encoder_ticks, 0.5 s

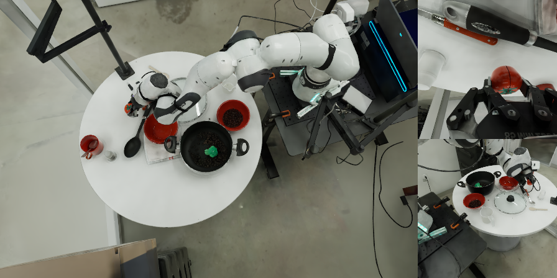R joints -4 73 -9 -68 26 175 -10, 829 -187 61, 54 -14 -83, 32 95 4, 55. Camera 626 450 1430, -8 -26 -96, -95 31 0
1999,2881,1946,1276,2345,4035,1935,55

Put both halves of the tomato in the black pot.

2193,2601,1784,978,2364,3878,2148,15
